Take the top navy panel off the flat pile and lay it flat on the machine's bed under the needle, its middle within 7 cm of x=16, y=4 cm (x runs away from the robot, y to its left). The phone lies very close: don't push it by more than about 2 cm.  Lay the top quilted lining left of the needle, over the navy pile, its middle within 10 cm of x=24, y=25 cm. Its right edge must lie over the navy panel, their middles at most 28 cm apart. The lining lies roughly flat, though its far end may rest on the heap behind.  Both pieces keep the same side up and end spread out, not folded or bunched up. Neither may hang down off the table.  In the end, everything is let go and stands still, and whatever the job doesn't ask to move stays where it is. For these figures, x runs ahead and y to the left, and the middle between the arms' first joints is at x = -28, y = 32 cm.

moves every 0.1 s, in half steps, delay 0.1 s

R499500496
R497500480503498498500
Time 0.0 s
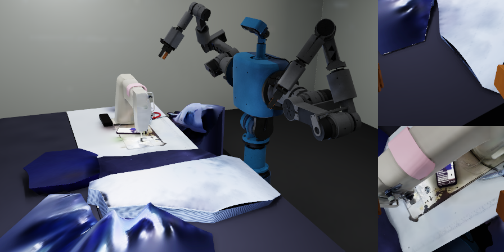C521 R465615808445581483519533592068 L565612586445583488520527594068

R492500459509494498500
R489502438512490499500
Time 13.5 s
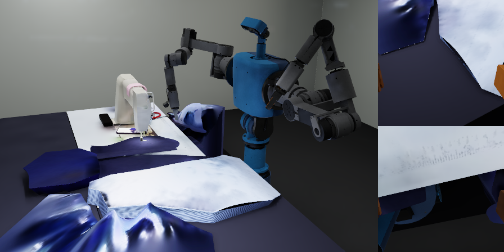C521 R484686779512599505489497599068 L563613586446583489518525595068

L452532489512484493500
L445544486516482491500
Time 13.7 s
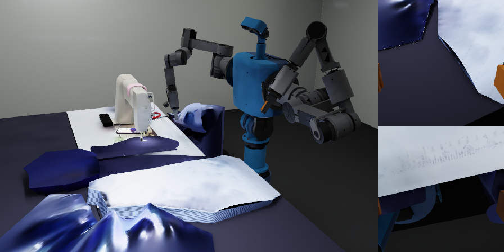C521 R484686779512599505489497599068 L559616584448585489513520597068

L440556483517478490500
L437568482516476488500
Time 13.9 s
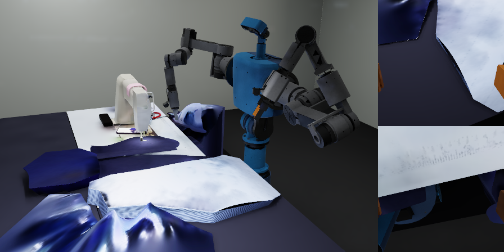C521 R484686779512599505489497599068 L552621583452587491506513599068

L437580482513476488500
L440590480513474488500
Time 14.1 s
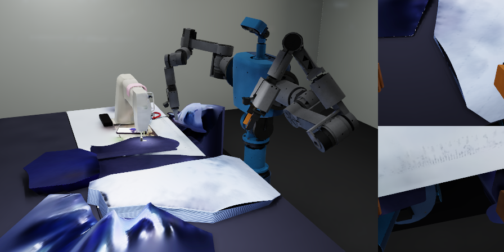C521 R484686779512599505489497599068 L545629581457590492496507600068

L445600479512474486500
L451608481509476486500
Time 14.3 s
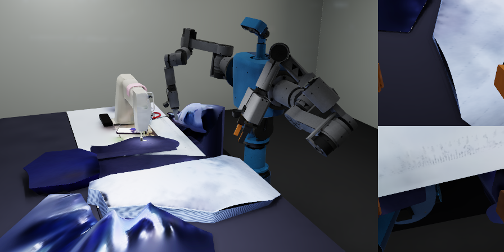C521 R484686779512599505489497599068 L539639578462592492486503599068

L462614486508478487500
L472616489508480487500
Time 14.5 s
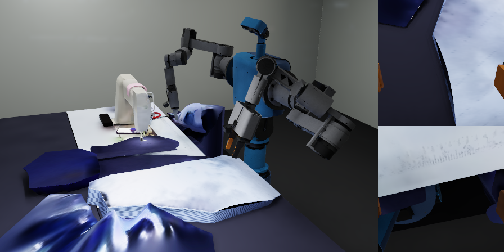C521 R484686779512599505489496599068 L533651576467594492477500597068

L480614493506482488500
L486610495504486489500
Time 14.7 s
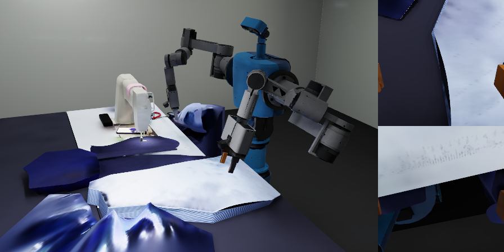C521 R484686779512599505489496599068 L530663575472596493470499595068

L494600499504488489500
L501586502503488490500
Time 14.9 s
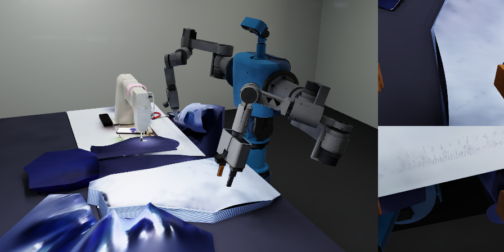C521 R484686779512599505489496599068 L529673575476597493466498594068

L502570503502492493500
L502552503502496496500
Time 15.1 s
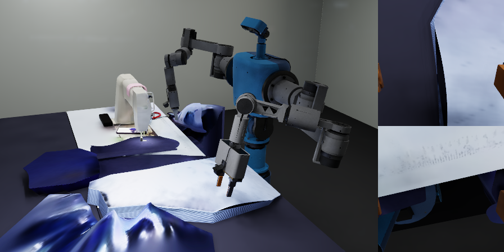C521 R484686779512599505489496599068 L529684575480598493461498592068

L504530502
L503510500
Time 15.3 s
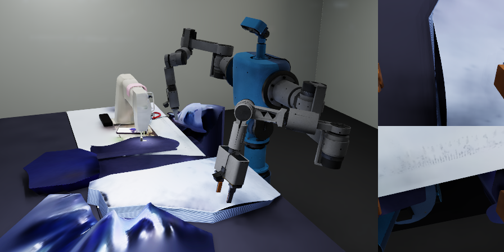C521 R484686779512599505489496599068 L530689575481598493460498591068

hold
hold
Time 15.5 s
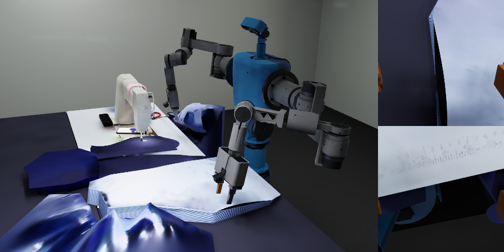C521 R484686779512599505489496599068 L530689575481598493460498591068

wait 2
L500510500501500494471
L501520502503500490471
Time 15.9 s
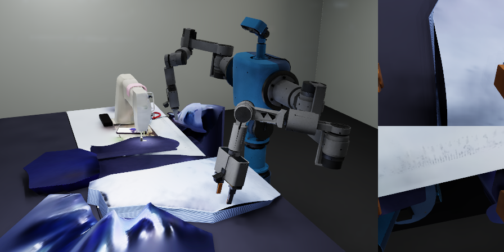C521 R484686779512599505489496599068 L530690575482598494460499591058

L501522504504500492492
L500520503502500493500
